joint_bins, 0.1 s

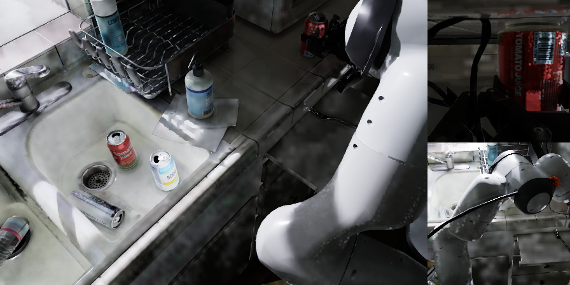R joints -42 30 7 -109 105 117 -142, 690 -259 65, 89 44 -14, -44 90 1, 64. Camera -151 209 711, 62 -12 -78, -22 -97 -3

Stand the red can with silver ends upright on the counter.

128 128 128 128 128 128 127 255
